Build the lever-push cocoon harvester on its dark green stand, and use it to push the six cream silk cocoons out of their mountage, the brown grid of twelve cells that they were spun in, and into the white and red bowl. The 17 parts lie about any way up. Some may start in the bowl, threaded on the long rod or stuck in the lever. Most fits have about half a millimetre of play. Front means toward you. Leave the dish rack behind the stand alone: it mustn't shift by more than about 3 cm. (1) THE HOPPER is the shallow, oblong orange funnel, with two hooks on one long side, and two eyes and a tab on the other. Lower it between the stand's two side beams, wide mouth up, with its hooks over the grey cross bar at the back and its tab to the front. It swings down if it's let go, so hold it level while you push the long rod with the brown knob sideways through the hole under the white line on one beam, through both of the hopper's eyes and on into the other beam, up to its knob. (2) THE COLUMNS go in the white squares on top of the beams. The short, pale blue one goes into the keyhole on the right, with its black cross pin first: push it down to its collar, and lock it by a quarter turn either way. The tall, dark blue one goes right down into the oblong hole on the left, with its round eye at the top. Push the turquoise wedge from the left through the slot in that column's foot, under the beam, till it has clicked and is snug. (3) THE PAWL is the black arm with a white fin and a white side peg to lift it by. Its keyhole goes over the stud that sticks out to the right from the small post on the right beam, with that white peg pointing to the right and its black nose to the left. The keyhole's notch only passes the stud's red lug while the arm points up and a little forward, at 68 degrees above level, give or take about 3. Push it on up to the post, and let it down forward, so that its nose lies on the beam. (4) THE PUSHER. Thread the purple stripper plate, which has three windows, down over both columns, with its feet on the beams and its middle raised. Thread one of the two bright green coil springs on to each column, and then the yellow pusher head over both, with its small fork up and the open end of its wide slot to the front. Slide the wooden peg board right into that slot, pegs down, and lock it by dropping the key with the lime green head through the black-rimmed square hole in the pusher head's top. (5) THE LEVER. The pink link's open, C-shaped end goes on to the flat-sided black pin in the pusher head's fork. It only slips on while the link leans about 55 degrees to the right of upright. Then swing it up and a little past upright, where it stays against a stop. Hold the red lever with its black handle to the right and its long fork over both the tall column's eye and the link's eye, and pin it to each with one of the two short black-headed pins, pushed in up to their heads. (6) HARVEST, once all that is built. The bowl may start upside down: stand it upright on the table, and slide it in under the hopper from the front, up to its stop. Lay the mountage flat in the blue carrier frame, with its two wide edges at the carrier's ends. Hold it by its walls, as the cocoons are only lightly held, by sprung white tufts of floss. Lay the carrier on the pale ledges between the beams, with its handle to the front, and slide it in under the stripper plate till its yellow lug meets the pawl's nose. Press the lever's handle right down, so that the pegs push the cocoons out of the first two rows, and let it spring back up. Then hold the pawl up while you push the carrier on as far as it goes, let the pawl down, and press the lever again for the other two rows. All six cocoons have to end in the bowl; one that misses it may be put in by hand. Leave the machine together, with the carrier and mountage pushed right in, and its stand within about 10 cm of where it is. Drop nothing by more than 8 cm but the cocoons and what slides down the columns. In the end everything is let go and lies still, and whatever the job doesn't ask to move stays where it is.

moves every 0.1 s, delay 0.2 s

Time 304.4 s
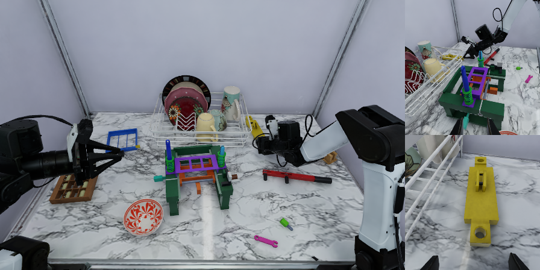C539 R565656422481550584598500522065 L450603347589518543542506410024

R509497517500505500500
R510496514501505500500
R510495512501505501500
R511495509501504501500
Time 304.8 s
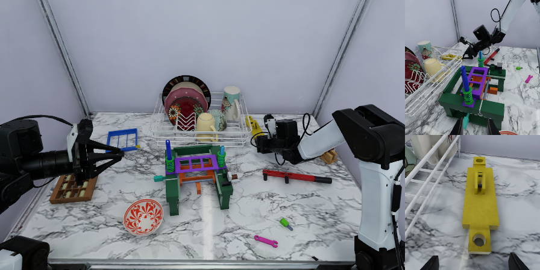C539 R565657424482551584598499521065 L450603347589518543542506410024

R510495509501504501500
R510495509501504501500
R510495509501504501500
R509495508501503501500
R506497505
R502499502
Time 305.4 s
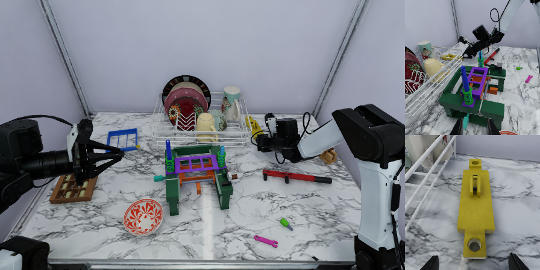C539 R567656426484550585598499519065 L450603347589518543542506410024

hold
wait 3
R496506511
R494511521500500499500
R494512521
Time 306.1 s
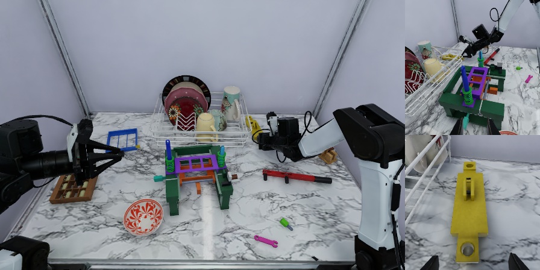C539 R568656427485550585598500517065 L450603347589518543542506410024

R496513518
R498511514
R498508515
R497508513
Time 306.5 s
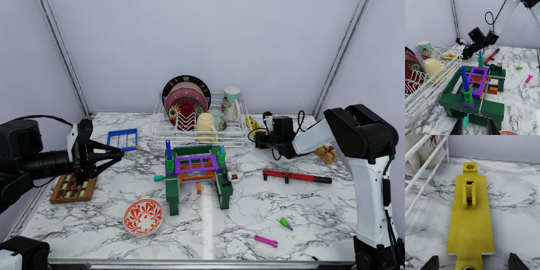C539 R566660435485550585599500517065 L450603347589518543542506410024

R498507510
R499506509
R500504507
R500504507
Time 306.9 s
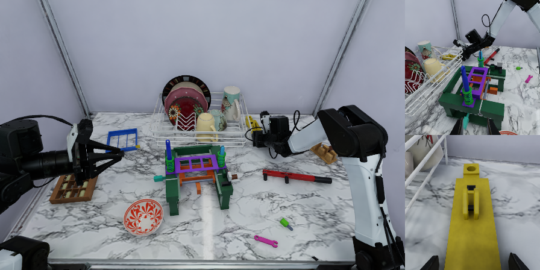C539 R565662439485550585599500517065 L450603347589518543542506410024

R500505507
R500505507
R501504504
R502502502
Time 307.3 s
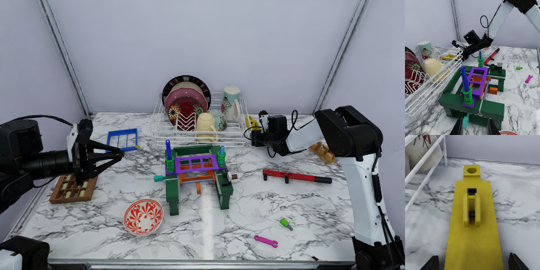C539 R564663441485550585599500517065 L450603347589518543542506410024

R502500501
R502500501
hold
hold
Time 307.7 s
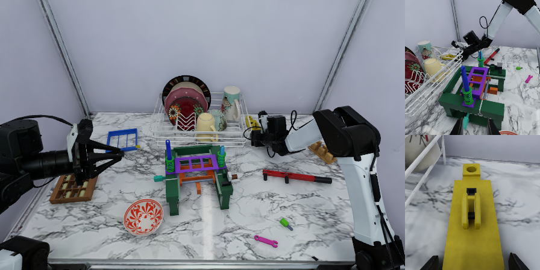C539 R564664441485550585599500517065 L450603347589518543542506410024

hold
hold
hold
hold
R499500499500500500460
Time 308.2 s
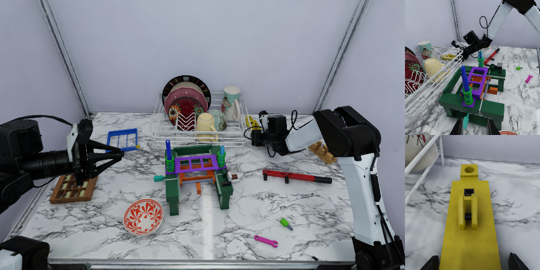C539 R565664442486550585599500517065 L450603347589518543542506410024

R499500499500500500460
R499500499500500500460
R499500499500500500460
R499500500500500500460
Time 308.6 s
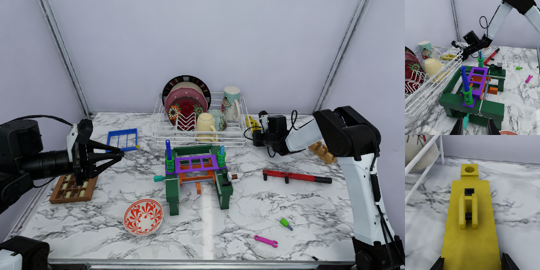C539 R565664442486550585599499517051 L450603347589518543542506410024

R499500499500500500460
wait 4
R501493500
R501487500
R501481500
R500474500
R501468500
R502463500499500500490
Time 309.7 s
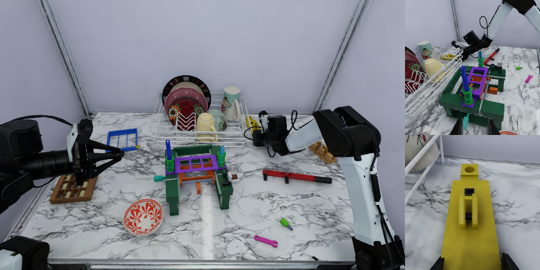C539 R565664442486551585599499517051 L450603347589518543542506410024

R505457502500501499490
R508452505500501499490
R518444507499502497490
R526436508498503495490
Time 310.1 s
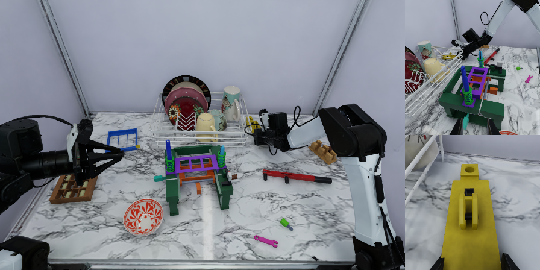C539 R565662440487556582599498517051 L450603347589518543542506410024

R535423502495503492490
R526432500498502493490
R528430492495502491490
R526431480492500490490
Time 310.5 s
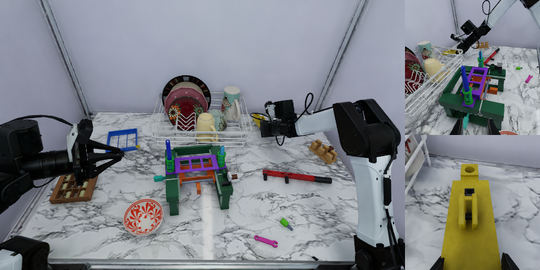C539 R573652441492562578599494515051 L450603347589518543542506410024

R527428469488499487490
R520437473492499490490
R515434466493497490490
R509436458492494489490
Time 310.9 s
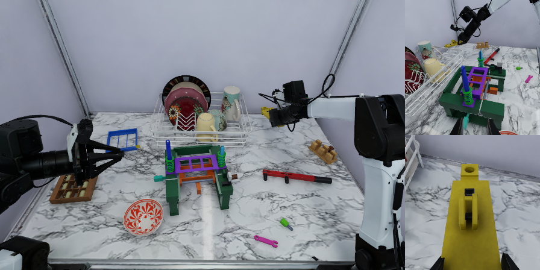C539 R580637437498570571598487516051 L450603347589518543542506410024

R503437446490491488490
R499430440491488487490
R497442454495491491490
R487447451495487491490
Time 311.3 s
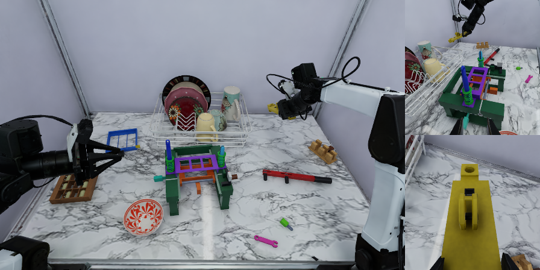C539 R583624427501578563595480523051 L450603347589518543542506410024

R480454448494484491490
R475460445494481491490
R471458448496480494490
R472458453499480496490
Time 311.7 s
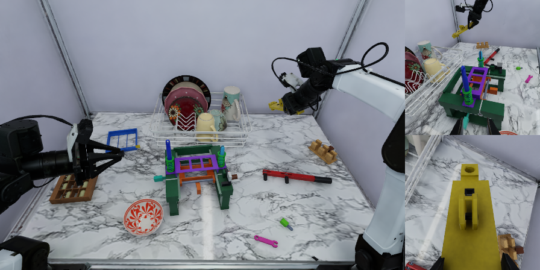C539 R579612414500582557590475536051 L450603347589518543542506410024

R469463458499480499490
R464469460499478500490
R465474464499479502490
R461475466500478504490
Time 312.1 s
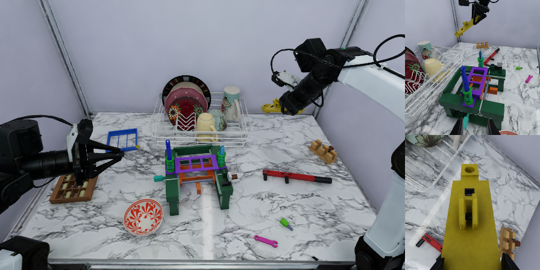C539 R571604402495585553580472553051 L450603347589518543542506410024

R460475467501478506490
R463475472502480506490
R459475472502479508490
R456475472502478510490
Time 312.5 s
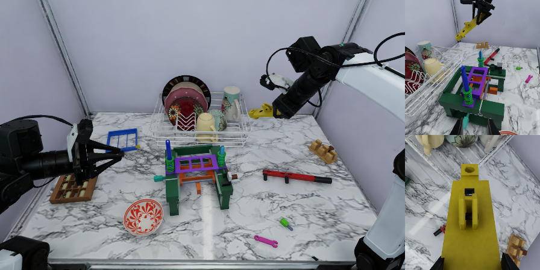C539 R561602395485587547568475568051 L450603347589518543542506410024

R461476475502480510490
R458477475502479512490
R455477475502478513490
R460478478502481513490
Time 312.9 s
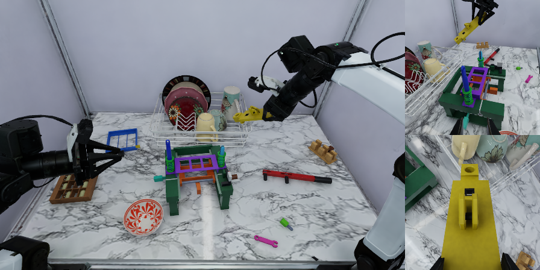C539 R549601389471586541555480581051 L450603347589518543542506410024

R455477478502479515490
R451477479502478517490
R458478484502481515490
R453479483502479517490
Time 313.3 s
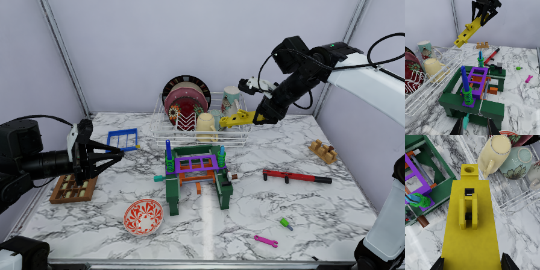C539 R541600384460585534544485589051 L450603347589518543542506410024

R449481483501477518490
R457485486500481516490
R454484484500479517490
R453482482499478519490
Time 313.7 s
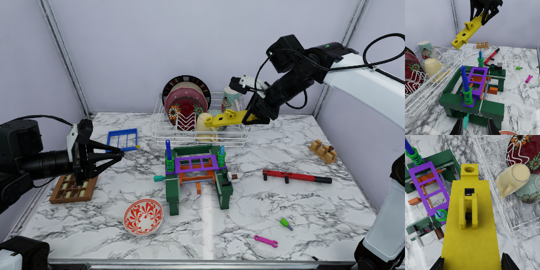C539 R531598380446580526530490595051 L450603347589518543542506410024

R449478480499475523490
R446477478498473525490
R449476478498473526490
R453475478498474526490
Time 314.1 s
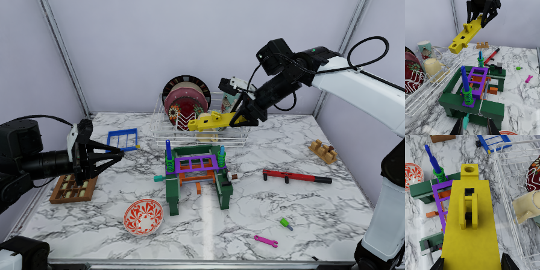C539 R520598377434573514516496599051 L450603347589518543542506410024

R461480479499477524490
R468486481499480522490
R477494483500484517490
R484504485499488512490
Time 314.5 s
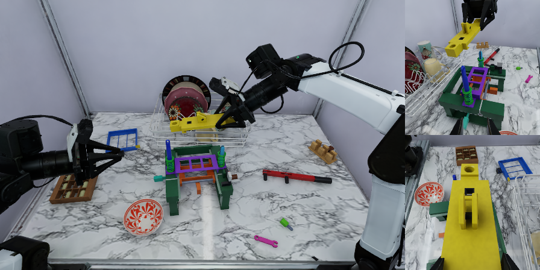C539 R510597374421561499498500600051 L450603347589518543542506410024

R488504486499491508490
R490502488499493507490
R491499488500493507490
R492500487499493507490
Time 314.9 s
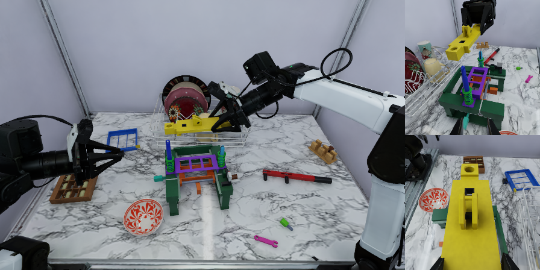C539 R507600373417556494492500600051 L450603347589518543542506410024

R493498487499494506490
R493497487499494506490
R493496487499494506490
R494497486499494506490
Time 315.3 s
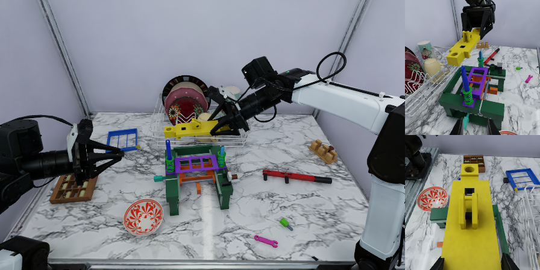C539 R507603374417555493492500600051 L450603347589518543542506410024

R494495486499494506490
R494492486499494506490
R494488486500494506490
R494488486500494506490
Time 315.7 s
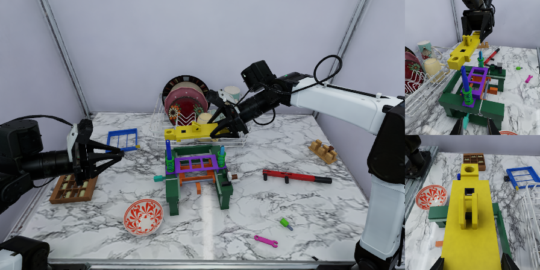C539 R507606374417555493492500600051 L450603347589518543542506410024

R494488486499494506490
R494488486499494506490
R495489486499495505490
R497490489500496504490
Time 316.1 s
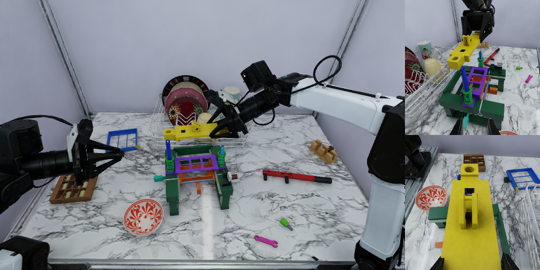C539 R506605373416554492490500600051 L450603347589518543542506410024

R498491490499496504490
R499490490499497503490
R499491490499497503490
R499491491499497502490
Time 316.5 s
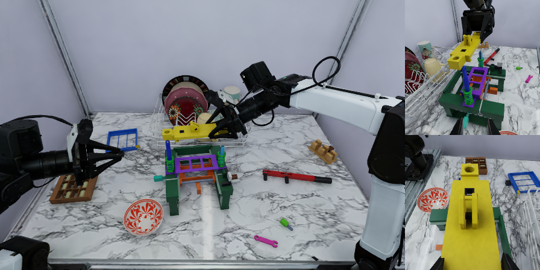C539 R505605373416553491489499599051 L450603347589518543542506410024

R501497497
R504504507500503498490
R504508511500504497490
R504507511500504497490
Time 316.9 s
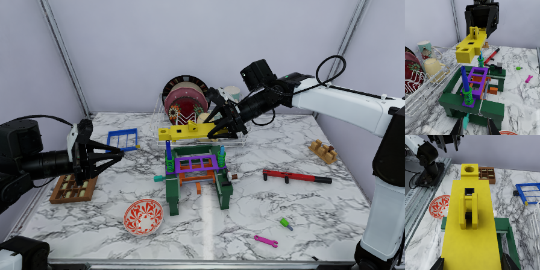C539 R504601368414548485483500599051 L450603347589518543542506410024

R503507510500504497490
R502507509501503497490
R502506508501503497490
R501505507500502498490
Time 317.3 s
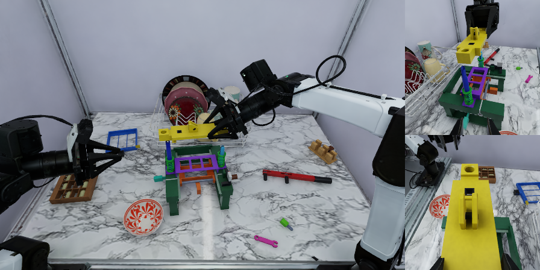C539 R504601368414549486484500599051 L450603347589518543542506410024

R500504505
R499502504
R498502502
hold
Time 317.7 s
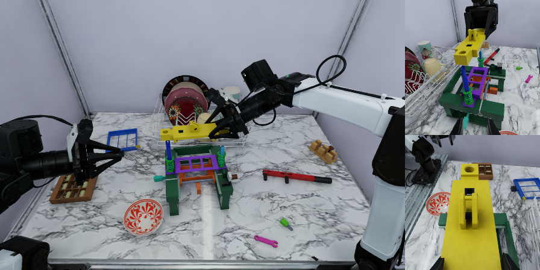C539 R505602369415550488486500599051 L450603347589518543542506410024

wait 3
R501500502
R502502504501500500490
R503504505
R503506504
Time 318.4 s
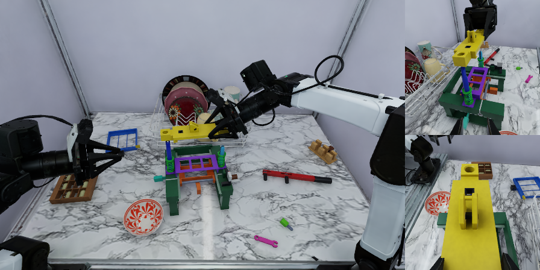C539 R505603370415551488486500599051 L450603347589518543542506410024

R502508502
R501509500
R500512499
R500515499
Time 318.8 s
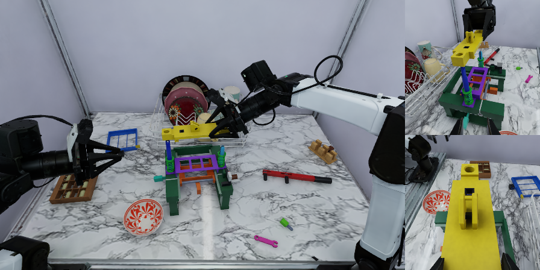C539 R505604371415551488486500599051 L450603347589518543542506410024

R501516499
R501516499
R501515499
R501515499
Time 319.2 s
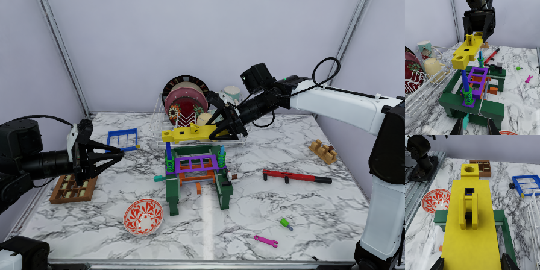C539 R505606371415551488486500599051 L450603347589518543542506410024

R501515499
R501517499
R502518498
R503520497
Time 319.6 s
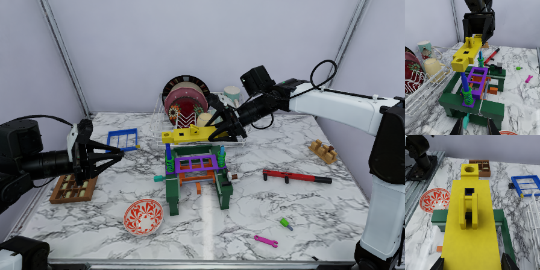C539 R505607372414550489486498599051 L450603347589518543542506410024

R503520498
R502517499
R501516500
R501517500
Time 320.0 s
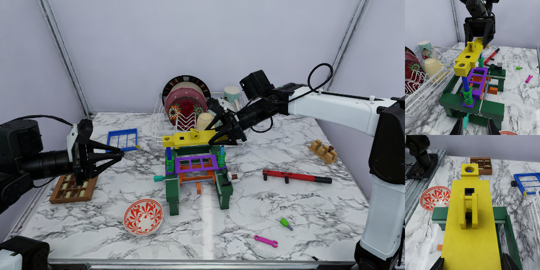C539 R505610371415550488486500599051 L450603347589518543542506410024

R501517500
R501518500
R501519500
R501518500
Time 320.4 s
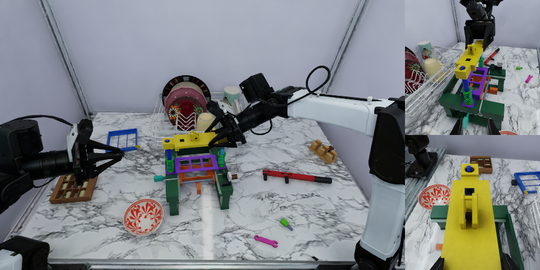C539 R505613371414550488486499599051 L450603347589518543542506410024

R502519499
R502519499
R502518499
R501518500
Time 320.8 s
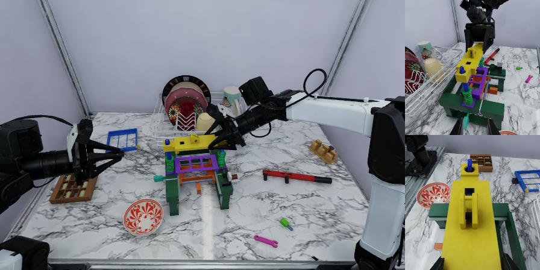C539 R505615371414550488486499599051 L450603347589518543542506410024

R501517500
R502517500
R502518499
R502519499
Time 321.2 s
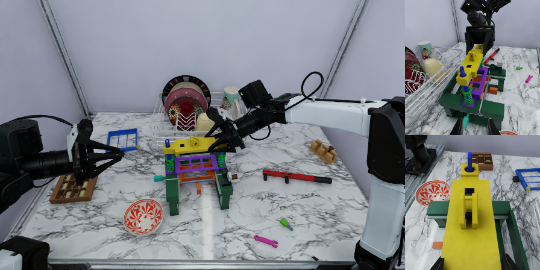C539 R505618371414550488486499599051 L450603347589518543542506410024

R502518499
R501516500
R501512500
R501510500
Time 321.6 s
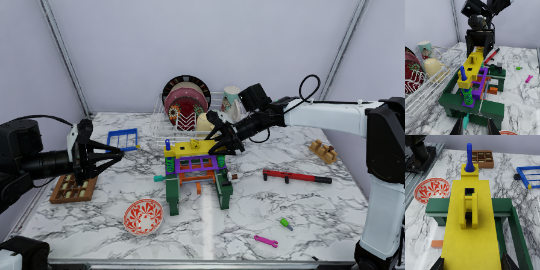C539 R505621371415551488486500599051 L450603347589518543542506410024

R502509500
R501510500
R501508500
R501505500
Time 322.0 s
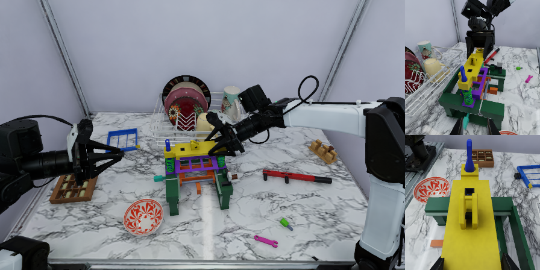C539 R505621371415551488486500599051 L450603347589518543542506410024

R501502500
hold
hold
hold
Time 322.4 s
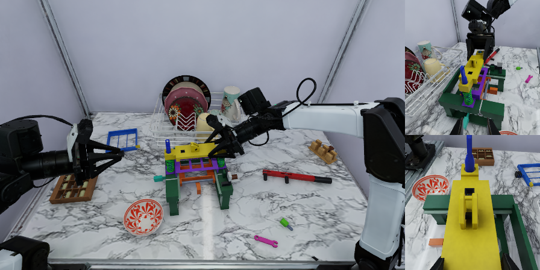C539 R505623371415551488486500599051 L450603347589518543542506410024

R501500500500501500514
R501500500500501500514
R501499500500501500513
hold
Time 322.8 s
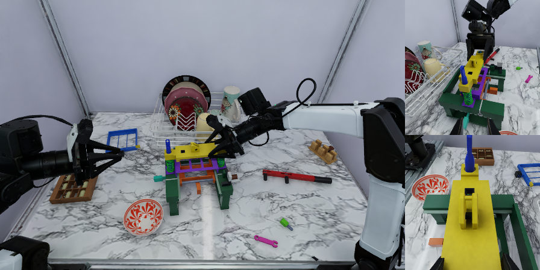C539 R505623371415551488486499599057 L450603347589518543542506410024

R501499498
R501500498
R508495499
R515491500
R523486501
R528481501
